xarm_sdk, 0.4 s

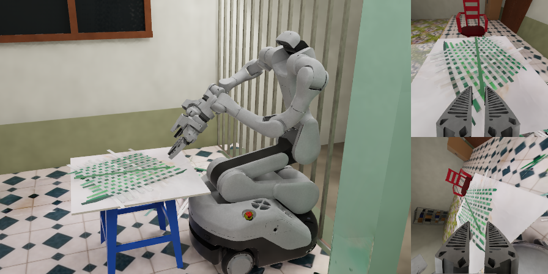R 488 -283 143, 79 24 -56, -42 -45 -79, 48. L 554 -131 84, 66 -11 -74, -16 -99 1, 37. Camera 1017 1619 835, -33 -88 -34, -94 35 0
right.set_servo_cartesian([488.4, -282.7, 142.7, -125.5, -15.0, -62.8])
right.set_gripper_position(341)
left.set_servo_cartesian([553.7, -130.6, 83.8, 179.2, -42.0, -8.4])
left.set_gripper_position(259)

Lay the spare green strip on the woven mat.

right.set_servo_cartesian([488.3, -282.4, 142.6, -125.5, -14.9, -62.8])
right.set_gripper_position(355)
left.set_servo_cartesian([537.7, -76.3, 135.4, 179.8, -46.5, -20.8])
left.set_gripper_position(351)
